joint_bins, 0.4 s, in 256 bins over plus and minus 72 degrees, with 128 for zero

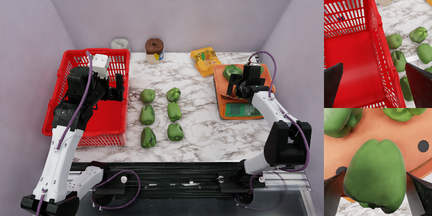R joints -1 86 60 -20 15 6, 389 -349 139, 66 -26 -71, -26 -96 11, 98. L joints -11 56 72 -41 1 0, 291 245 338, 88 -20 -44, -22 -98 0, 104. Camera -159 45 959, 49 0 -87, 0 -100 0

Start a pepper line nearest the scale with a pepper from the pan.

128 128 128 128 128 128 240 128 128 128 128 128 128 255
